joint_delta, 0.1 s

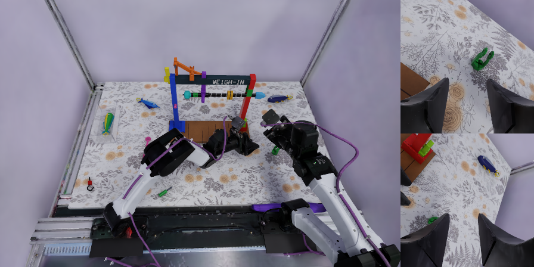R joints 12 41 37 -19 3 -42, 284 -280 224, 91 13 -39, 37 -68 63, 38. L joints -53 138 76 58 14 -26, 325 -223 69, 39 -92 -5, -81 -37 45, 48. Camera -199 42 899, 57 -4 -82, -3 -100 2

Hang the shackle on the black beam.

R429488553363384605501 L480492560385541650499
